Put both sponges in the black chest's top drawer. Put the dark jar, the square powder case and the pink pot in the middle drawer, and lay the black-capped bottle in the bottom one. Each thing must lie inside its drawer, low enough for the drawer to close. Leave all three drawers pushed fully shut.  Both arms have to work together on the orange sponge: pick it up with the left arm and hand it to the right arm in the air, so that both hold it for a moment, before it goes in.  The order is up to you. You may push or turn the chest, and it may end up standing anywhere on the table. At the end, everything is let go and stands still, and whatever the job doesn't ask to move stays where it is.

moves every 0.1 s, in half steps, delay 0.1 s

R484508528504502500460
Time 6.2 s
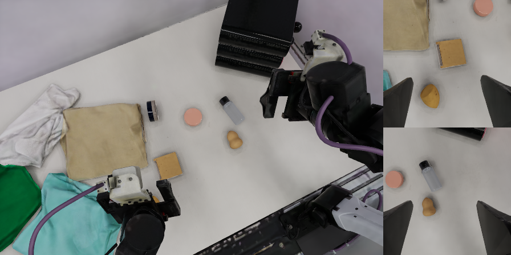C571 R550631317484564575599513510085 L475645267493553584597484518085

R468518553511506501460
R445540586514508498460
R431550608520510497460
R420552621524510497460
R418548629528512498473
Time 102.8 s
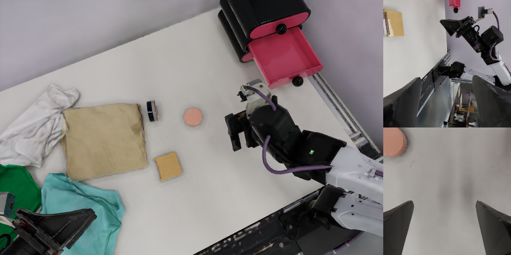C571 R531664309470568567591499542083 L448632252556525579528405511063

R373496441498526504500
R374502438498526504500
R376508434497524501500
R376510434498522499500
R376510434499518497500
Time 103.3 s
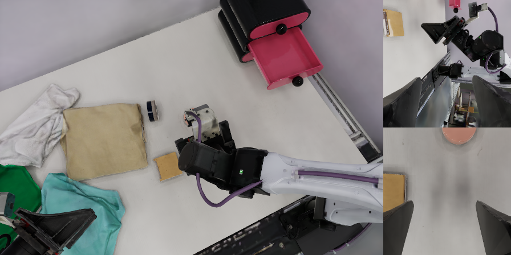C571 R503669293473573563592499540083 L448632252556525579528405511063

R390504443501516498500
R406500452504512497500
R451492477505512498500
R484486496508512497500
R507484508510512498500
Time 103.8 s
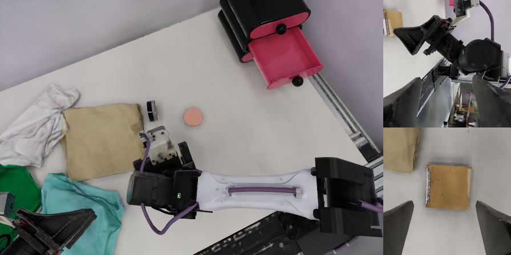C571 R482673281475577559592501539083 L448632252556525579528405511063

R508482511512510499500
R503480511512508499500
R503480511512508499500
R500480509511506501500
R499486506508504502500
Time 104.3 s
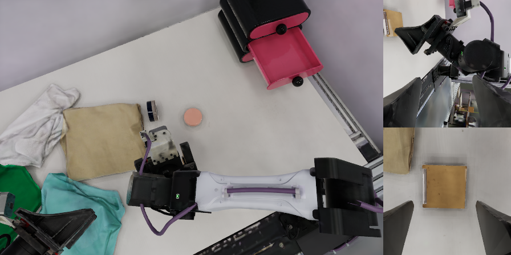C571 R483672282477576561593499536083 L448632252556525579528405511063

R501494503
hold
hold
hold
hold
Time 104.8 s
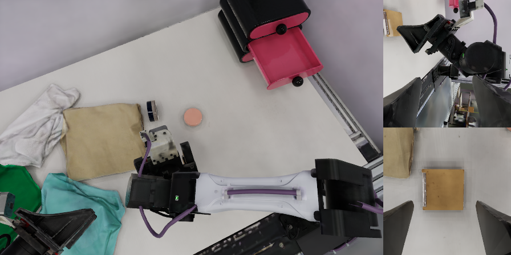C571 R483671283478574564594498534083 L448632252556525579528405511063

hold
R493524496
R489548495498500504500
R490562493
R496570494
R505564496499500497500
R505554498
R504538497
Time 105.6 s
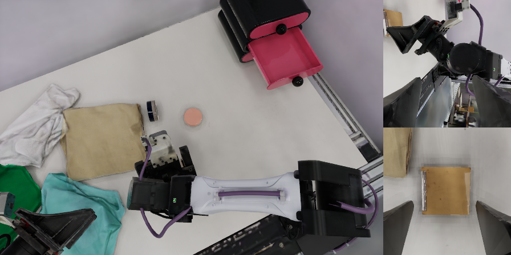C571 R482678282478574564594499534083 L448632252556525579528405511063

R505530498
R505524498
R507522499
R507522499
R510522498
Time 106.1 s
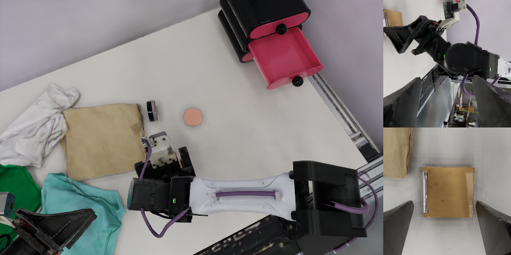C571 R481680282477573564594500534083 L448632252556525579528405511063

R510520498
R507514499
R500506500
hold
hold
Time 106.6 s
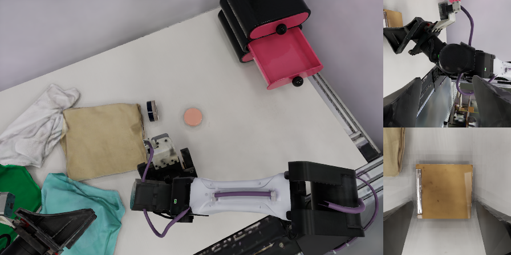C571 R483682282478574564594498534083 L448632252556525579528405511063

hold
hold
R500498500498500499471
R500498500498500499471
R500498500498500499479
